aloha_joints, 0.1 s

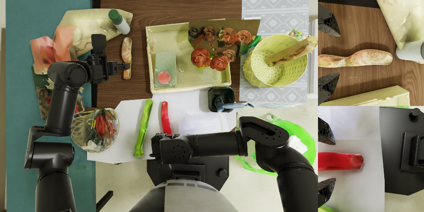R joints -44 -9 103 -95 54 1 80, 165 92 30, 2 0 -100, -12 99 0, 72. L joints -36 39 -29 -74 74 69 29, 519 321 89, 33 -2 -94, -6 -100 0, 76. Camera 303 -6 934, 2 15 -99, 0 -99 -15
[-0.629, 0.677, -0.512, -1.299, 1.286, 1.205, 0.509, 0.82, -0.771, -0.151, 1.799, -1.658, 0.936, 0.016, 1.390, 0.78]

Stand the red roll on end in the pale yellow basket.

[-0.629, 0.677, -0.512, -1.299, 1.286, 1.205, 0.509, 0.82, -0.737, -0.150, 1.774, -1.634, 0.962, -0.014, 1.391, 0.77]
